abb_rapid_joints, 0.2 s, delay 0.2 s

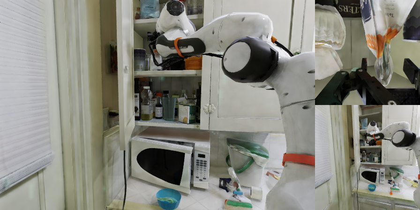R joints -24 19 25 -57 -46 154 37, 812 -108 824, 93 -33 -14, 33 94 -1, 60. Camera -64 418 568, 85 -52 -11, -52 -85 1
MoveAbsJ [-24.4,18.9,24.7,-57.4,-46.4,153.8,36.7], vmax, fine, tool0;
g_MoveTo 60.2;

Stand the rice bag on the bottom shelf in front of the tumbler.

MoveAbsJ [-28.7,1.3,23.1,-79.3,-38.2,158.2,37.7], vmax, fine, tool0;
g_MoveTo 59.6;
